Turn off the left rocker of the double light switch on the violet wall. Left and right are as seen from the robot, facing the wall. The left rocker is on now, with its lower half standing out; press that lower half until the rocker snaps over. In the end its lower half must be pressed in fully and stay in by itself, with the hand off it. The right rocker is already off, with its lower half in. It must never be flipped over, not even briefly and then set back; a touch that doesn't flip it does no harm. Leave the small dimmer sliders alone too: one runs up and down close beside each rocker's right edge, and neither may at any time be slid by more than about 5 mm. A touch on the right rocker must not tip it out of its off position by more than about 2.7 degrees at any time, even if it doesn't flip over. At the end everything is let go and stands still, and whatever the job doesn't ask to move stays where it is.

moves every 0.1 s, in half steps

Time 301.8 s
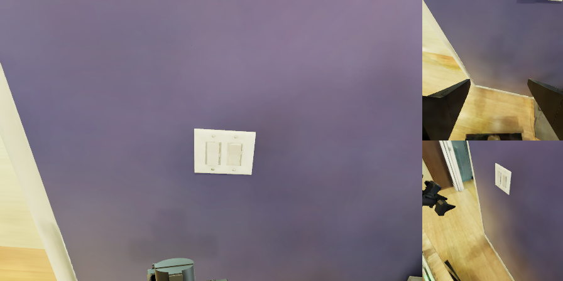C543 R483701367491567574599495516086

R504496509503502500460
R507494520507502500460
R515486546517504500460
R521478566526506502460
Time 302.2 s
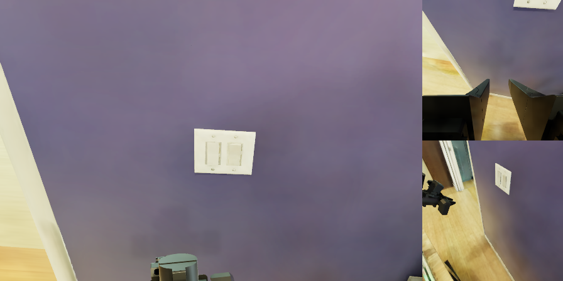C543 R485699373493561579599494513022

R530470584533510501472
R534468594536512502484
R536468600538512502500
R534464601538512502500
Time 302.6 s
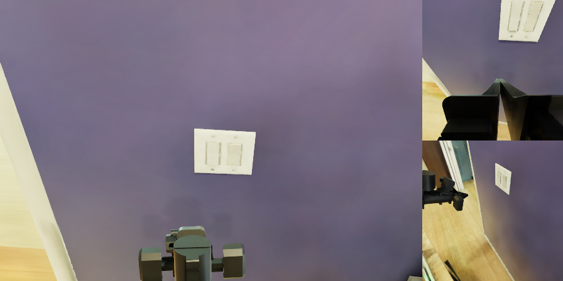C543 R491693392498539592600494505000

R537466601538512502500
R536464600538512502500
R531468586536510502500
R526472575530508501500
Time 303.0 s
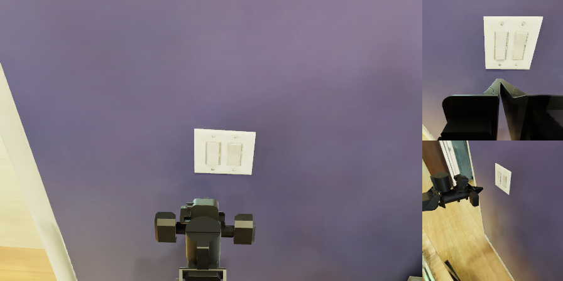C543 R498687411505515599600495496000

R518482551520506501500
R513488532513504501500
R505496514
R503498505
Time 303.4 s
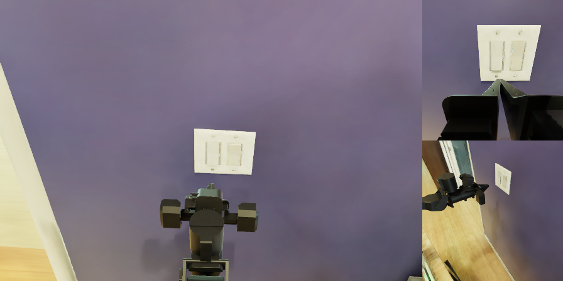C543 R500686417507508599600496494000

hold
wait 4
R500500510
R501498519
R501498533
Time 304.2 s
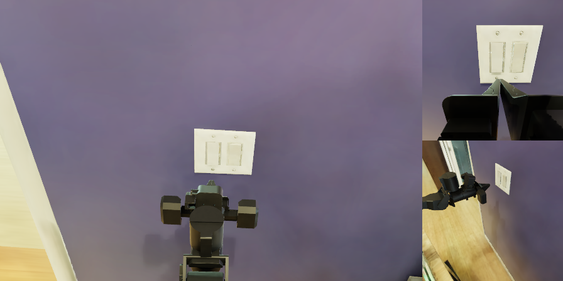C543 R500685419507507599600496493000

R501498540
R501496543
R501496543
R502498535
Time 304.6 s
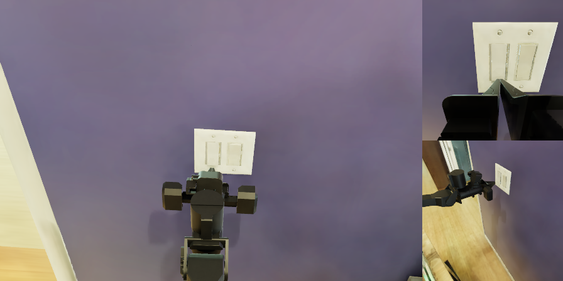C543 R500685428507508599600496493000

R502500528
R501500522
R500500517
R501502512
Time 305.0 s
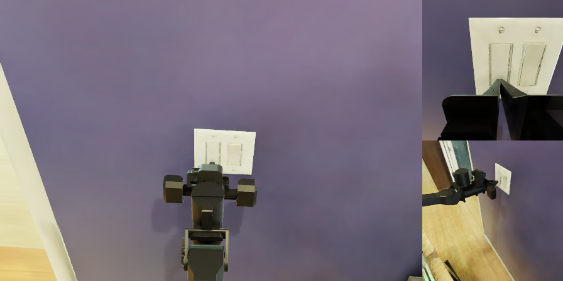C543 R500685432507508599600496493000

R500502507
R500502507
R500500507
R502498506
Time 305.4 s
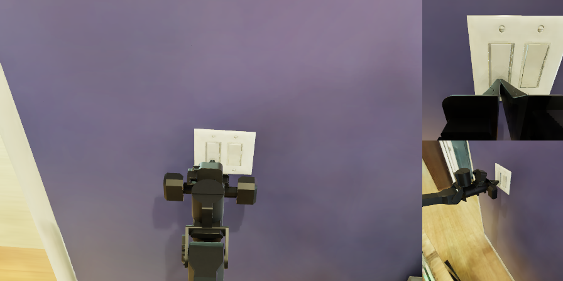C543 R500685433507508599600496493000

R499500506
R498500501
R501498494
R499500496
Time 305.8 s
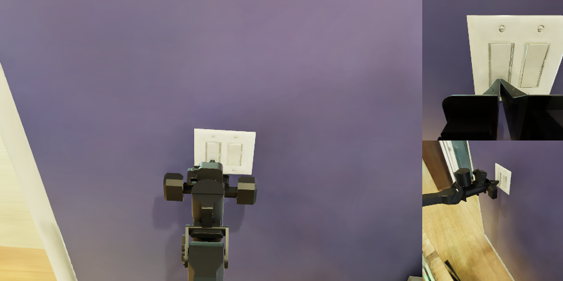C543 R500685433507508599600496493000

hold
hold
hold
R499500488
R500500476
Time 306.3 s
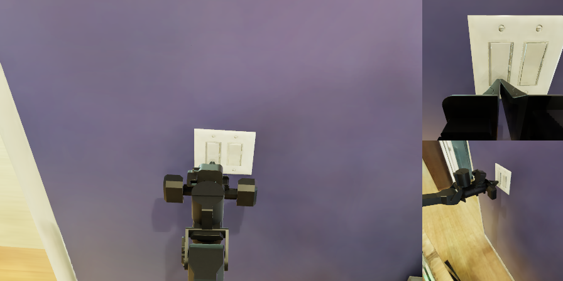C543 R500685432507508599600496493000

R498498452500500500540
R498500435500500500540
R497500426500500500540
R497500426500500500540
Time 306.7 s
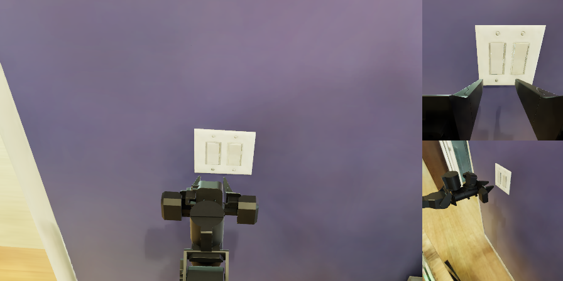C543 R500685419507508599600496493053

R498500438500500500538
R498500448500500500527
R499500467500500500505
R499500478
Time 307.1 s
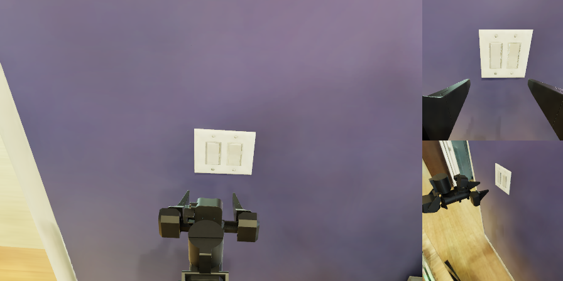C543 R500684410507508599600496493086

R499500491
hold
hold
hold
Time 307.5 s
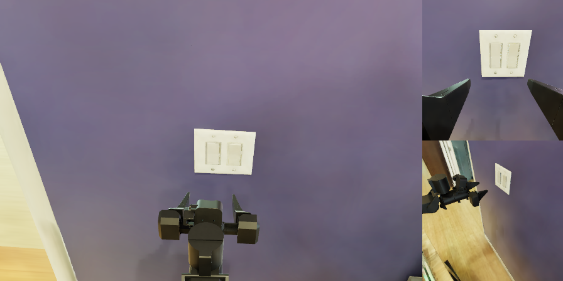C543 R500684409507508599600496493085

hold
hold
hold
hold
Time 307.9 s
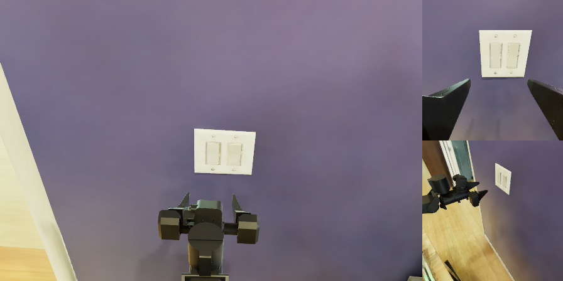C543 R500684409507508599600496493085

hold
hold
hold
hold
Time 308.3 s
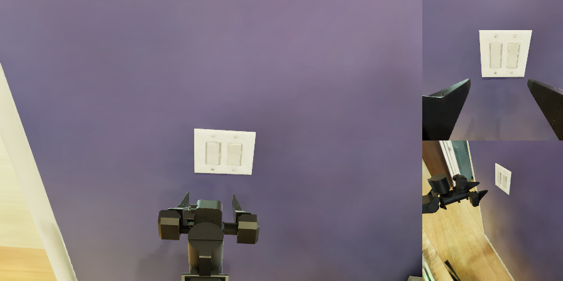C543 R500684409507508599600496493085

hold
hold
hold
hold
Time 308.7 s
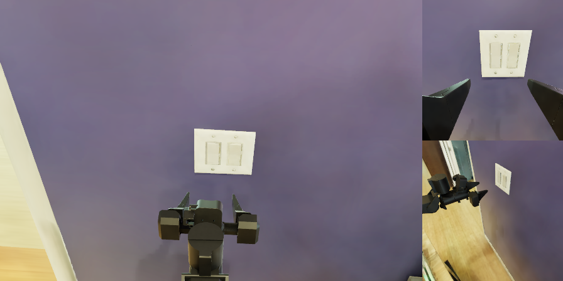C543 R500684409507508599600496493085

done
